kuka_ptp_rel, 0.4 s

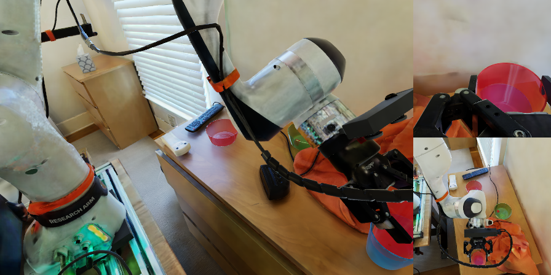R joints -2 28 -32 -125 -88 141 -36, 428 -453 131, -9 -87 -48, -100 9 2, 77. Camera 115 -424 464, 39 69 -61, 80 -58 -15

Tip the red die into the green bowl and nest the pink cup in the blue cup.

PTP_REL {A1 -0.18, A2 2.04, A3 0.30, A4 0.67, A5 -0.84, A6 0.42, A7 1.80}
GRIP(36.6)
